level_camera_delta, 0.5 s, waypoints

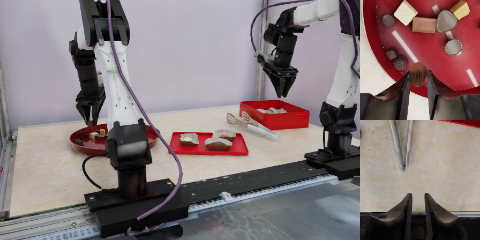R 353 206 1147, -11 97 24, 91 0 40, 17. L -291 282 1061, 2 94 35, 99 3 -15, 22. Camera 367, 0 26 97, 100 0 0

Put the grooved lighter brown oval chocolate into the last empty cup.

R500500500500500500499 L709489480503586497490
